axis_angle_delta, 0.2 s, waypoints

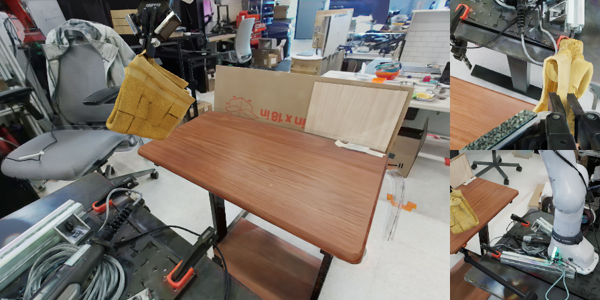R 483 166 264, -58 -23 -78, -40 92 3, 9. Camera 196 -318 332, 61 58 -54, 65 -75 -7

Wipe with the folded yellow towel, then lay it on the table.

position: 4.4 -1.2 -1.0; rotation: -0.08 -0.07 0.99 14.0; gripper: 0.0
